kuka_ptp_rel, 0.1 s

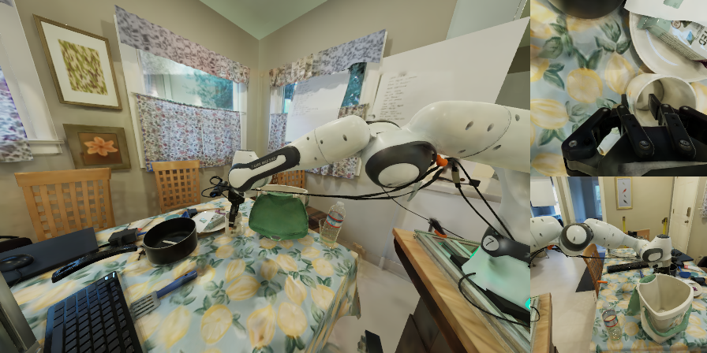R joints 13 78 -28 -45 38 128 143, 831 18 80, 17 6 -98, 44 -90 2, 36. Camera 449 524 477, 39 -88 -26, -91 -41 4

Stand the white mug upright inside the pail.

PTP_REL {A1 0.06, A2 -0.09, A3 -0.02, A4 -0.12, A5 0.00, A6 0.02, A7 -0.03}
GRIP(36.5)
